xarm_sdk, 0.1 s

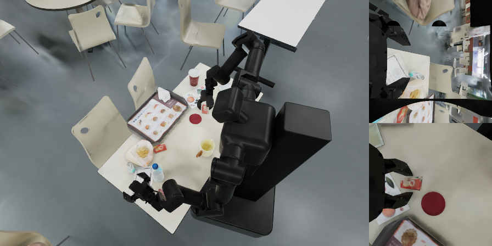R 222 -356 11, 0 0 -100, 95 30 0, 61. L 480 336 114, 78 -24 -59, -27 -96 2, 108. Camera 92 585 1312, 15 -50 -85, -96 -29 0
right.set_servo_cartesian([221.9, -356.3, 10.8, 179.8, 0.2, 107.7])
right.set_gripper_position(479)
left.set_servo_cartesian([480.1, 336.4, 114.2, 177.6, -54.1, -13.9])
left.set_gripper_position(850)

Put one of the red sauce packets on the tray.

right.set_servo_cartesian([219.6, -353.4, 10.6, 179.9, -0.3, 107.8])
right.set_gripper_position(348)
